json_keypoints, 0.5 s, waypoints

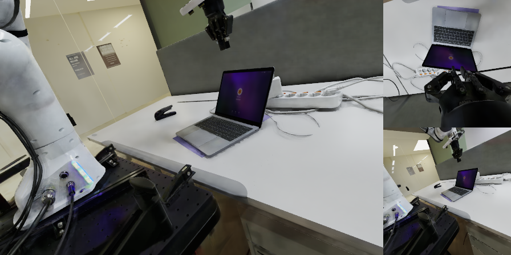R 611 -129 294, 3 -4 -100, 21 98 -3, 20. Camera -30 -608 320, 57 74 -35, 68 -67 -31
{"arm": {"points": [608.1, -125.0, 414.0, 607.0, -148.8, 294.7, 615.3, -109.7, 293.5]}}

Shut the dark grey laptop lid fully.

{"arm": {"points": [688.1, -145.0, 359.3, 687.7, -157.0, 239.5, 692.6, -137.4, 239.2]}}
